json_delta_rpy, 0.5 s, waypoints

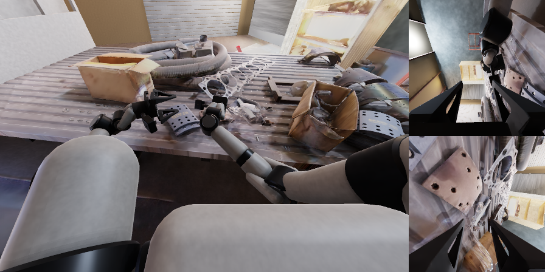R 654 -23 129, 79 -23 -58, 55 -17 82, 49. L 497 168 256, 30 -95 0, 0 0 -100, 59. Base. Camera 65 61 536, 70 0 -72, 0 -100 0

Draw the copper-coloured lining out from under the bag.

{"right": {"position": {"x": -1.5, "y": -0.5, "z": -52.6}, "rotation": {"roll": -0.1, "pitch": -0.4, "yaw": -0.1}}, "left": {"position": {"x": 1.1, "y": 1.1, "z": 1.1}, "rotation": {"roll": -0.2, "pitch": -0.1, "yaw": 0.1}}, "base": {"forward": -0.2, "left": 0.0, "turn_left": 0.0}}
